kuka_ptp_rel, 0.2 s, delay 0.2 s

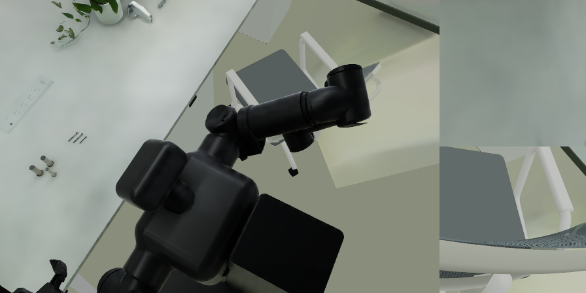R joints 126 -17 -36 -154 -161 -50 8, -125 -595 108, 10 -66 -75, -76 44 -48, 35. L joints 30 17 37 -149 15 64 -36, 369 346 111, 77 -21 -61, -25 -97 2, 108. Camera -170 139 1272, 19 -35 -92, -88 -48 0

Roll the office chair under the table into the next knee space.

R: PTP_REL {A1 -0.27, A2 -0.49, A3 -1.71, A4 2.00, A5 -0.44, A6 2.08, A7 -0.19}
R: GRIP(0.0)
